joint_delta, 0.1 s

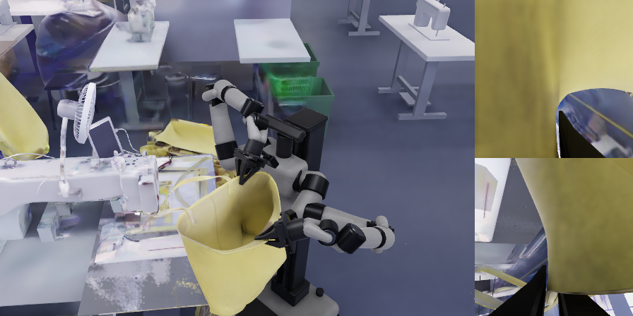R joints -1 148 106 -117 56 -3 -79, 334 77 723, 60 9 -80, 15 96 22, 10. L joints 30 90 82 -110 31 -52 -56, 438 255 671, 60 -69 -40, -1 49 -87, 7. Torso joints 489. Base. Camera 1065 809 1517, -58 -59 -56, -71 70 0

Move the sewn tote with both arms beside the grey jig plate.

R491503508499512512497490 L501491505501512491484493 B500500500
